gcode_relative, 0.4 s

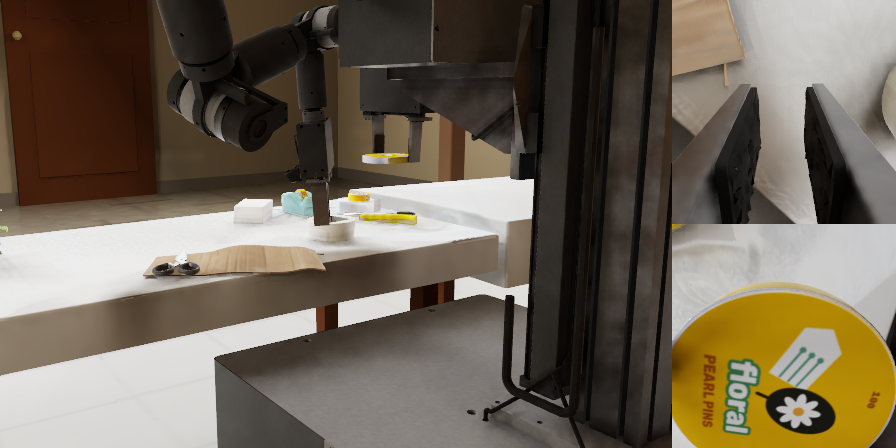R 355 -171 150, 1 0 -100, -100 -10 -1, 85. L 309 24 59, -3 -6 -100, 79 -61 1, 15. Camera -644 644 265, 81 -55 -19, -56 -83 0

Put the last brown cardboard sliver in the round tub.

T1 G91 G1 X0.0 Y0.0 Z0.0 A0.0 B0.0 C0.0 S74.2
T2 G91 G1 X-3.0 Y5.0 Z-4.9 A0.0 B0.0 C0.0 S15.0
